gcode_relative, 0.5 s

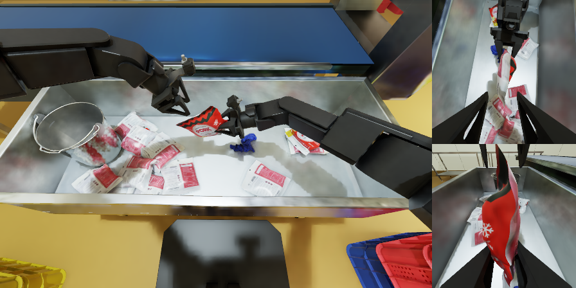R 550 32 225, 1 93 -36, 100 -1 -1, 29. L 551 119 322, 4 -54 -84, -99 -11 3, 50. Base. Camera 217 25 682, 50 1 -87, 1 -100 -1

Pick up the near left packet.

T1 G91 G1 X-6.2 Y-38.7 Z10.8 A-3.1 B5.2 C-3.1 S0.0
T2 G91 G1 X-7.2 Y33.9 Z-7.0 A6.9 B3.6 C18.7 S50.2
